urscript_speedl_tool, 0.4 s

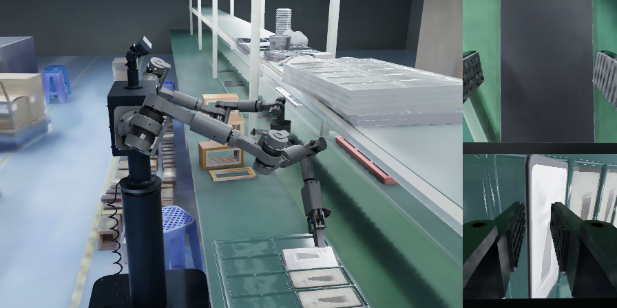R 285 785 1305, 10 74 -66, 11 -67 -74, 20. L 253 800 2237, 8 90 42, 96 5 -28, 79. Camera 829, 0 34 94, 100 0 0

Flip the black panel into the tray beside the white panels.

speedl(in_tool([0.002, -0.028, -0.011, 0.16, -0.01, 0.01]), a=5) # right
rq_move(188) # right
speedl(in_tool([0.000, 0.000, 0.000, 0.00, 0.00, 0.00]), a=5) # left
rq_move(0) # left
